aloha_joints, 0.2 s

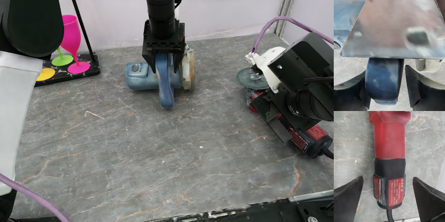R joints 44 48 23 -32 38 2, 197 -257 88, 73 -13 -67, 30 -82 49, 80. L joints -40 128 119 -63 -12 -31, 381 11 119, 36 -4 -93, -13 -99 -1, 51. Camera -144 24 441, 73 -2 -68, -6 -100 -4
[-0.702, 2.235, 2.072, -1.107, -0.208, -0.543, 0.58, 0.763, 0.842, 0.406, -0.566, 0.661, 0.034, 0.91]

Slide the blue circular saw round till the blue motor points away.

[-0.701, 2.195, 2.057, -1.112, -0.197, -0.527, 0.57, 0.763, 0.842, 0.406, -0.566, 0.661, 0.034, 0.92]
